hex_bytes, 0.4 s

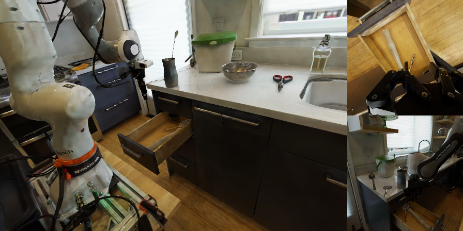R -219 379 908, 1 100 0, -32 1 95, 52. Camera 369, -7 50 86, 99 13 0

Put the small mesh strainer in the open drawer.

6A7C3C52B8007FE9CE6AE
